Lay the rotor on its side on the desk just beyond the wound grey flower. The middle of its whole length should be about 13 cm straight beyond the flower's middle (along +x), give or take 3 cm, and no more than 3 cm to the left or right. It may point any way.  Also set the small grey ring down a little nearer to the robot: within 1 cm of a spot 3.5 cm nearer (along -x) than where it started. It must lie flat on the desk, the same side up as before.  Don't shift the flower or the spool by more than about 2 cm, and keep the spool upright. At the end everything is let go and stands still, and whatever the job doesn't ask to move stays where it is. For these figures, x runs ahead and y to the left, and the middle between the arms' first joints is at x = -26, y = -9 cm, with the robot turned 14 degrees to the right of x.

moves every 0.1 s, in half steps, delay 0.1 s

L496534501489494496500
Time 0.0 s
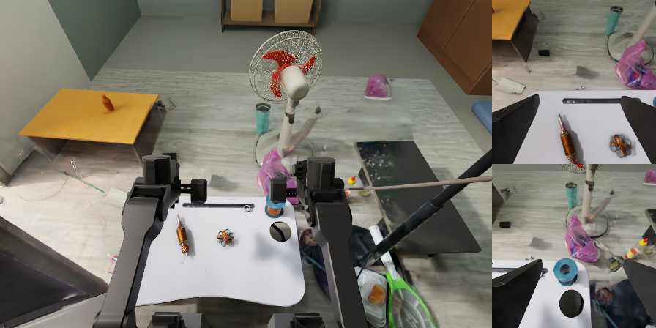C551 R540649353498563578600501501086 L453653354500567574600502498086

L484620497463480490500
L470712475436462484500
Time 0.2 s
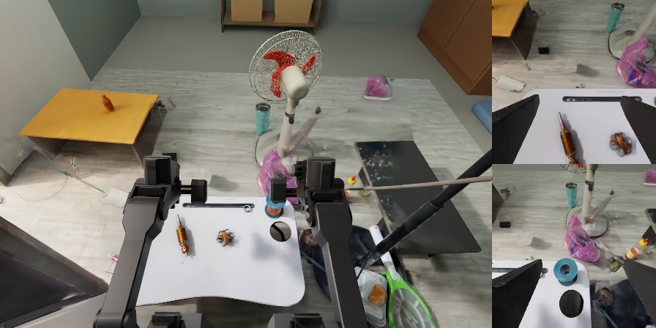C551 R540649353498563578600501501086 L452662354498574567600499503086

L464752439421450484500
L467722411425452489500
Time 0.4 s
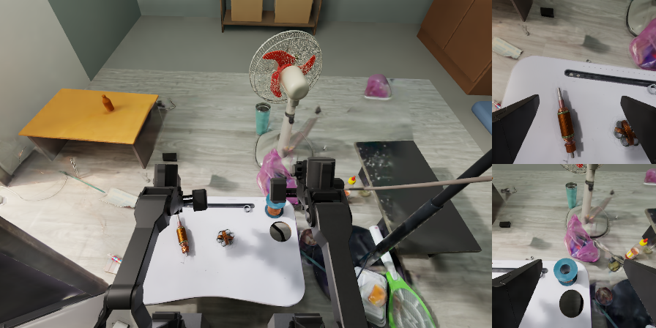C551 R540649353498563578600501501086 L449688348493590543598497521086

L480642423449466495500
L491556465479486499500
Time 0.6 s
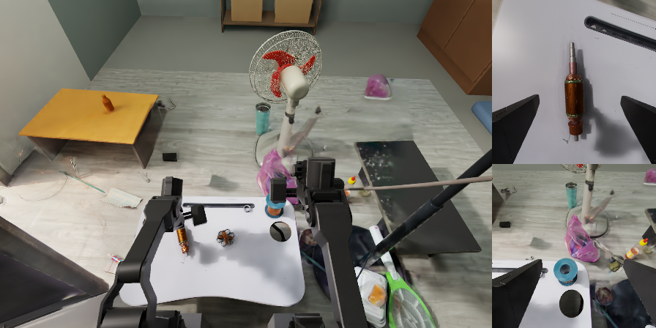C551 R540649353498563578600501501086 L446704339490597522594502535086

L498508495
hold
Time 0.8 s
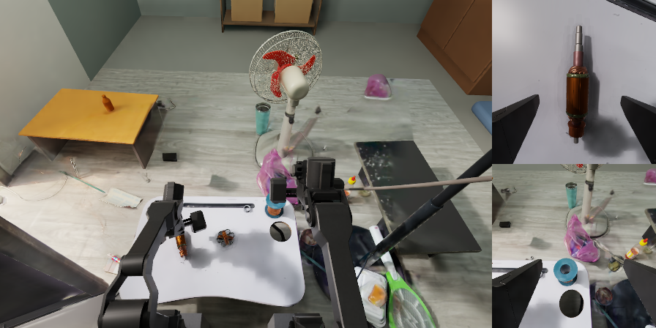C551 R540649353498563578600501501086 L446706338490597521594502535086

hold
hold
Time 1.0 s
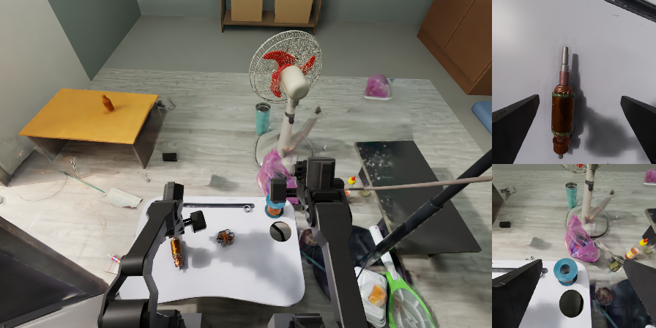C551 R540649353498563578600501501086 L446706338490597521594502535086

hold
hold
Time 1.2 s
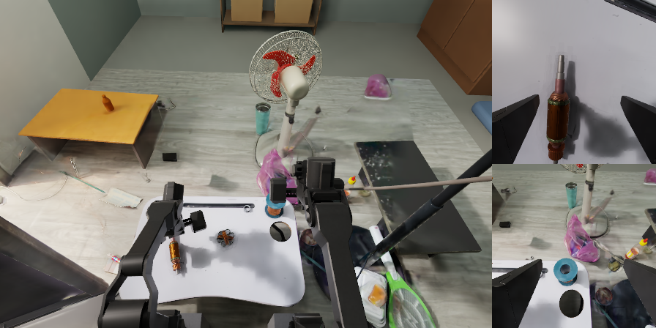C551 R540649353498563578600501501086 L446706338490597521594502535086

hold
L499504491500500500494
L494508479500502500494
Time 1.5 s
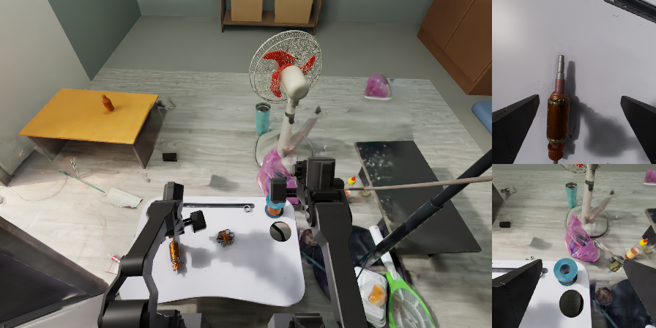C551 R540649353498563578600501501086 L445706337490597521594502535079

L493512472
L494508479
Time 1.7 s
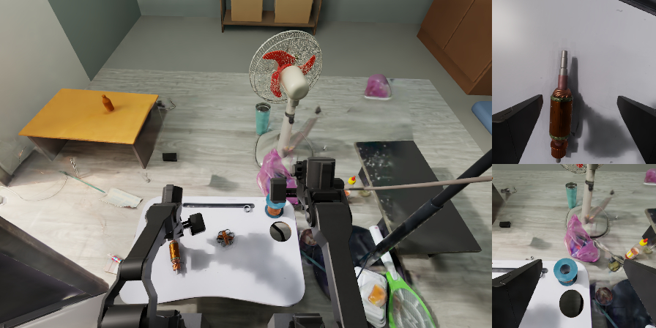C551 R540649353498563578600501501086 L444707334490597521594503534080

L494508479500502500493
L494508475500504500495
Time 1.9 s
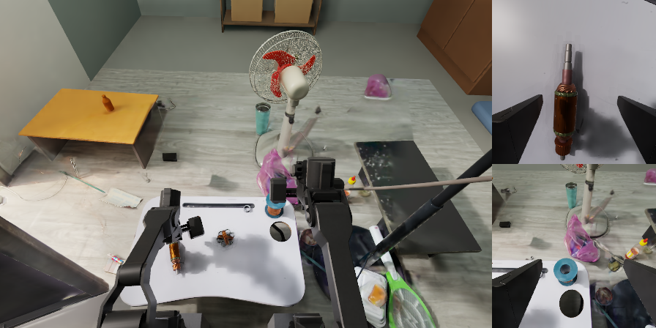C551 R540649353498563578600501501086 L444707332490597522594502534074

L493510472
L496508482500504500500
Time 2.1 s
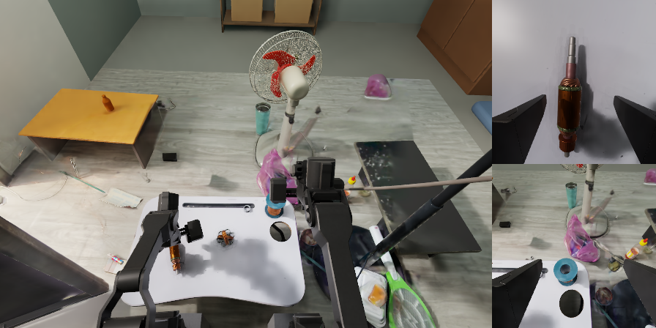C551 R540649353498563578600501501086 L443708330490597522594502533074

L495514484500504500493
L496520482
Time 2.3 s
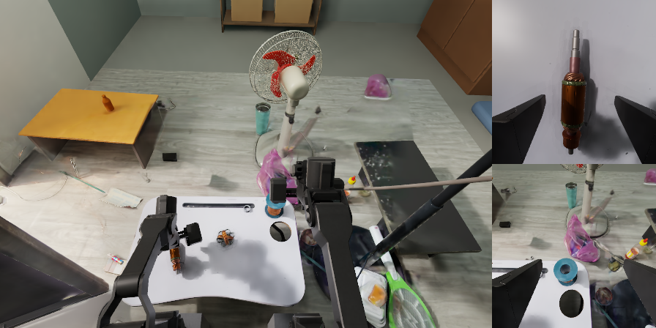C551 R540649353498563578600501501086 L443709329490597522595502532070

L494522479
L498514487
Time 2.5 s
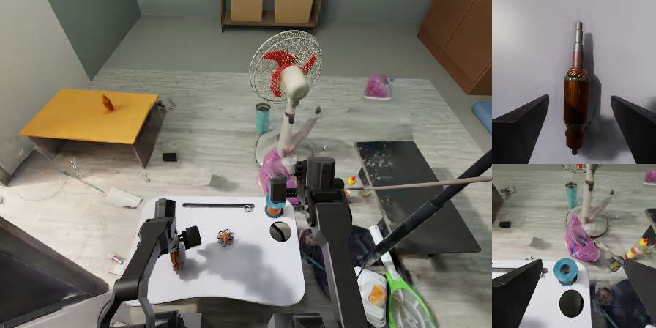C551 R540649353498563578600501501086 L442711326490597522595502532069

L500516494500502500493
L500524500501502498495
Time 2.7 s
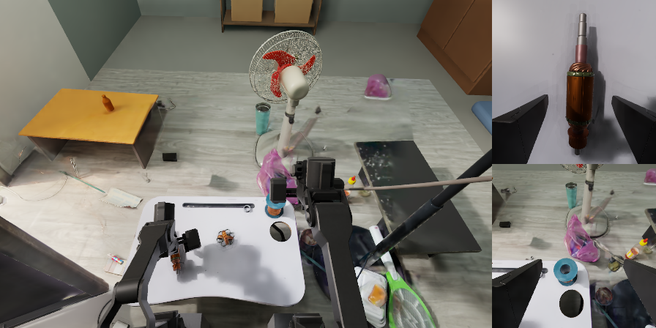C551 R540649353498563578600501501086 L442713326491597522595502531062

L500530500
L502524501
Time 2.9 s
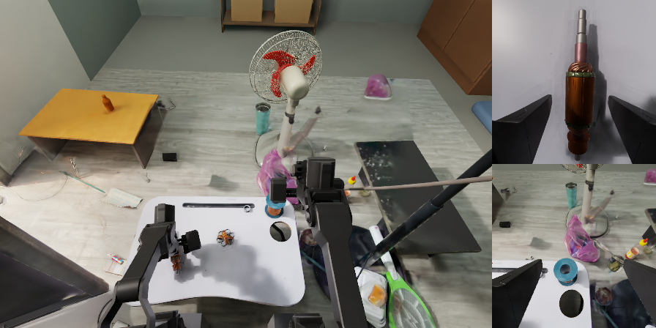C551 R540649353498563578600501501086 L442715326492597522595501531063

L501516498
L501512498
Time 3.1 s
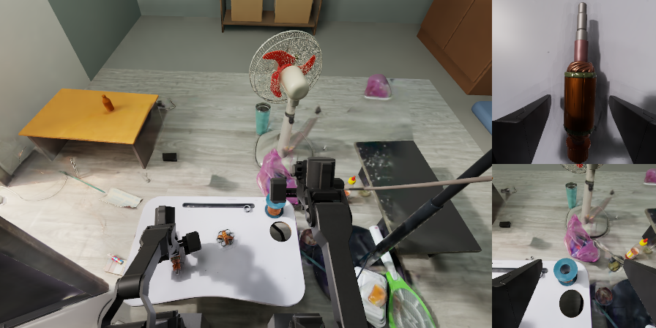C551 R540649353498563578600501501086 L442717326492597522595501531061

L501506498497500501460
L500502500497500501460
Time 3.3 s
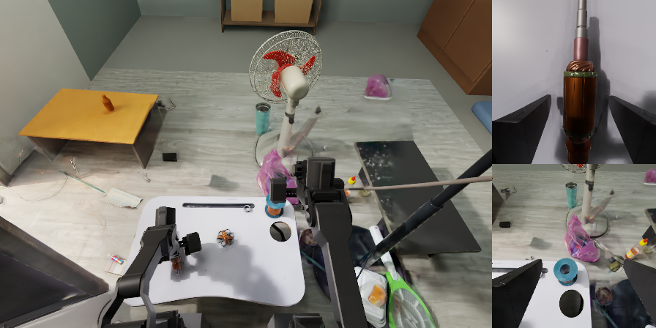C551 R540649353498563578600501501086 L442717326491597522595502530038

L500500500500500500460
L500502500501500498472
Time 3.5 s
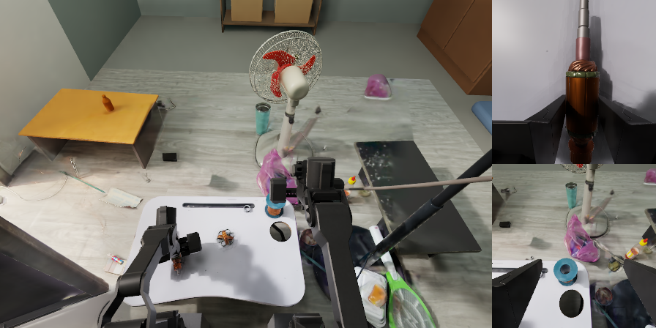C551 R540649353498563578600501501086 L442717326491597522595502530028

L501502498500500500473
L501502498500500500473
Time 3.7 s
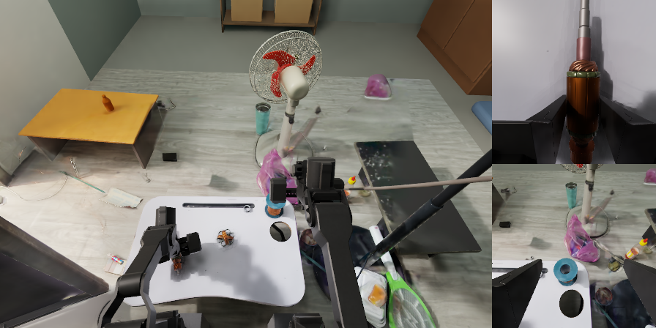C551 R540649353498563578600501501086 L442717326491597522595502531028

L500502500500500500473
L501488498
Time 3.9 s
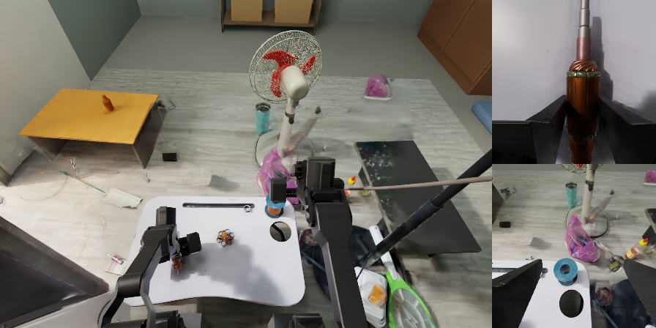C551 R540649353498563578600501501086 L442717326491597522595502530028

L501474498
L499448502
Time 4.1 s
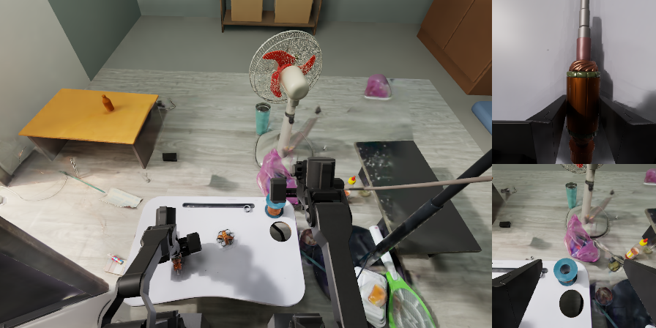C551 R540649353498563578600501501086 L442716325491597521595502530028

L499434504
L499454504
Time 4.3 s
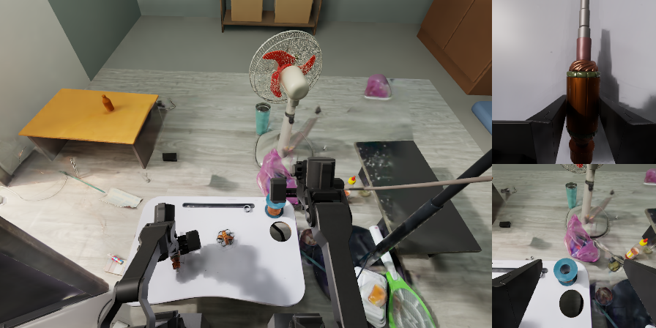C551 R540649353498563578600501501086 L442709325491597521595502530028

L499484502
hold
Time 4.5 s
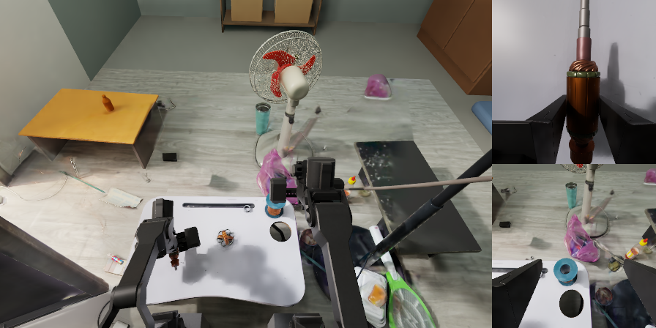C551 R540649353498563578600501501086 L442707325491597521595502531028

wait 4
L504496512500504500490
L519494538500512500490
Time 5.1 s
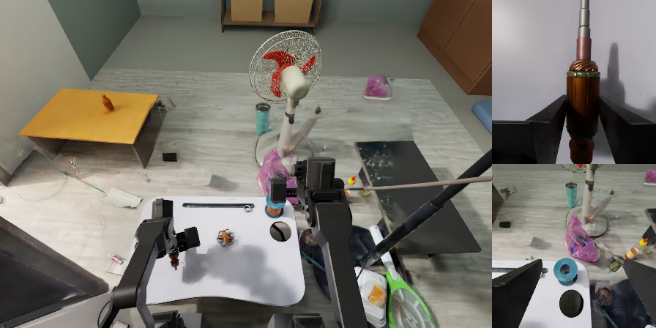C551 R540649353498563578600501501086 L442707326491597522595502530028

L537492572500524500490
L559496600500534500490
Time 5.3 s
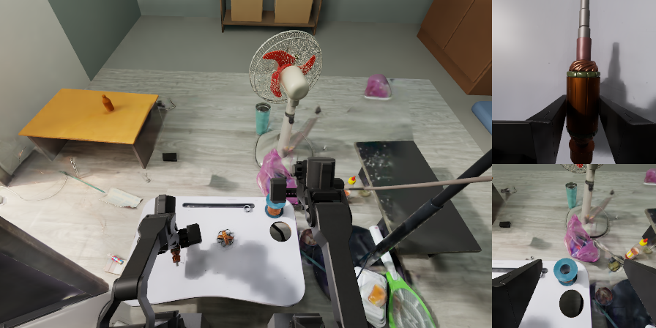C551 R540649353498563578600501501086 L445707333493597522597502523028

L580504618500540500490
L596518620500542500490
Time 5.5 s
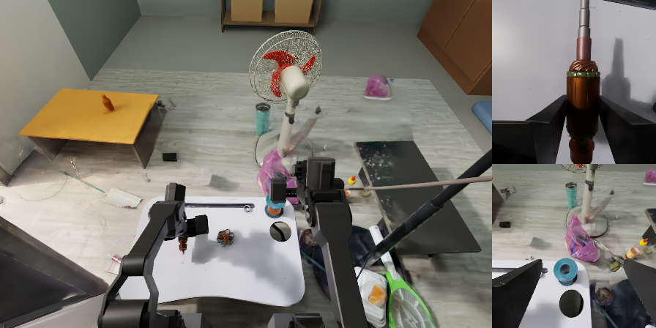C551 R540649353498563578600501501086 L455708347497597523600502506028

L606530610500542500490
L604536593500538500490
